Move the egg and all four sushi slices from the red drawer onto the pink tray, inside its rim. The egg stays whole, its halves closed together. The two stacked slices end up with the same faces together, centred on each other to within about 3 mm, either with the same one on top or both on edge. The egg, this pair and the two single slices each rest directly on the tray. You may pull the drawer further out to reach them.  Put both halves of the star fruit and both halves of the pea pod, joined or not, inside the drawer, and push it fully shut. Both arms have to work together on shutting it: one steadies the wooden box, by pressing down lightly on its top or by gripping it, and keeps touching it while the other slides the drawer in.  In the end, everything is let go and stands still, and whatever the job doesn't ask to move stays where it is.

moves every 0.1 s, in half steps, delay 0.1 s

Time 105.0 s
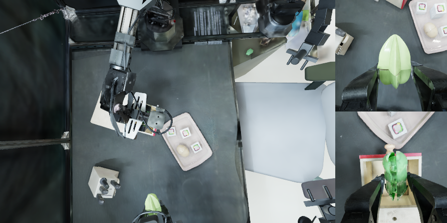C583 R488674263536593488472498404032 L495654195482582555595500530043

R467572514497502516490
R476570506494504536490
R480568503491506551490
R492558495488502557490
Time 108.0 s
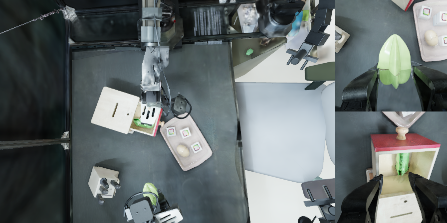C583 R493674271493598479483479404037 L493657205484588544589494545043

R651454524501466490500 L486526643468450462490
R633458521501472490500 L486524643469450460490
R617460516499476490500 L485524641469448460490
R586464506497484492500 L485520641469448460490
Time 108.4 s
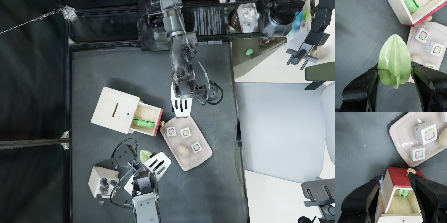C583 R518670277501599483503483401037 L492664230497598521568486572043

R562468500496488494500 L485518639468448462490
R532474494496496496500 L486508623474454466490
R513478491494500498500 L489502604478462470490
R505482488494504498500 L491490574485472479490
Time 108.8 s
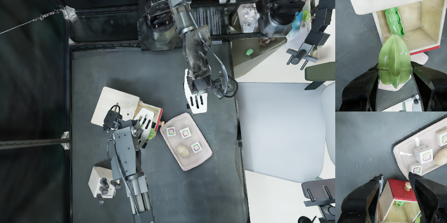C583 R528668279504599484510484402037 L489671254516599503540491591043

R503482486494504498500 L493486550491480485490
R503482488494502498500 L496476526499490492490
R503480488494502498500 L499470510
R501486492 L500468502
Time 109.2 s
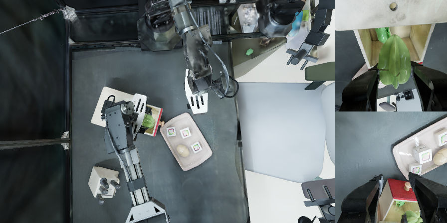C583 R528667279504599484510483402037 L488673263524597497529495596043

R500488494 L498470500
R498492496 L498470500
R500496498 L498470500
L496472500
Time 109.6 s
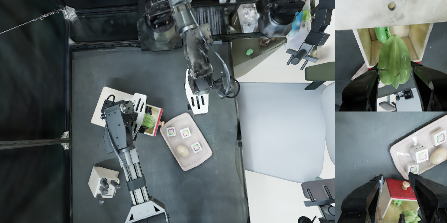C583 R528666278505598482509482402037 L488673263525597498529495596043

L496476500
L500478502
L500482500
L500490500
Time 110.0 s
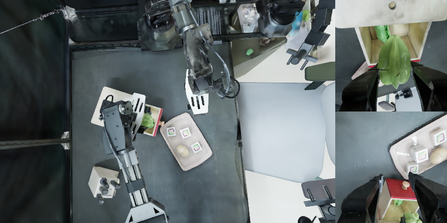C583 R528665278505598482509482402037 L488671263525597499528494596043

L500496500
hold
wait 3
L497520508504496498490
L493540516508494497490
